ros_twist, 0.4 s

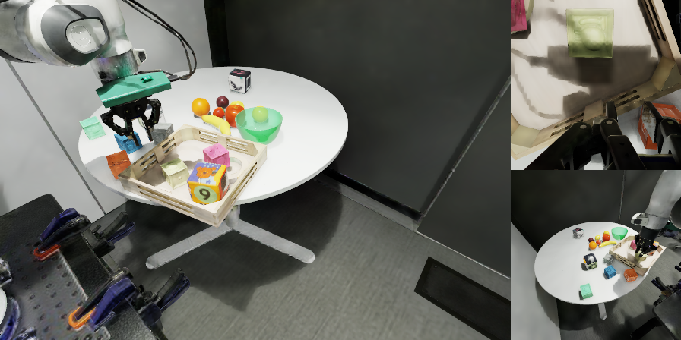R 424 162 124, 2 1 -100, -98 22 -2, 28. Camera 207 -418 487, 56 51 -66, 66 -75 -2

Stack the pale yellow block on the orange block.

twist: {linear: {x: 0.045, y: -0.119, z: -0.009}, angular: {x: -0.01, y: 0.02, z: 0.07}}
gripper: {position: 0.084}
